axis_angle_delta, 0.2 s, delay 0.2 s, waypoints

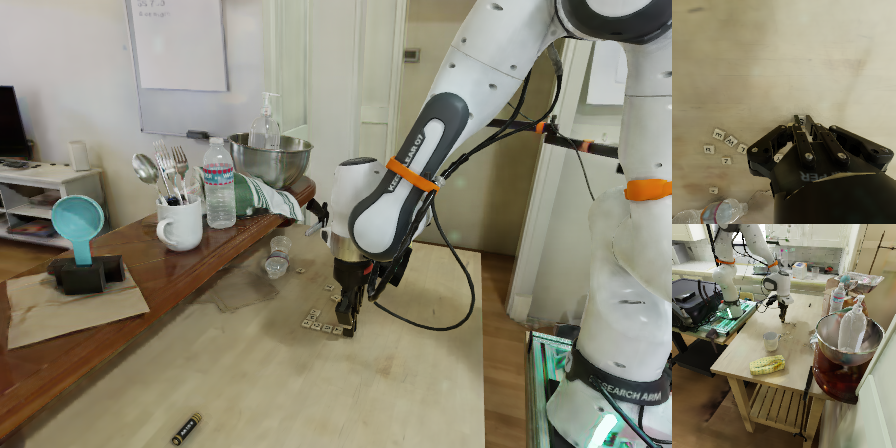R 439 -14 17, -1 0 -100, -9 100 0, 17. Camera 209 639 517, 36 -86 -37, -92 -40 4

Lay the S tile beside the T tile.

position: 0.0 0.0 0.0; gripper: 0.9
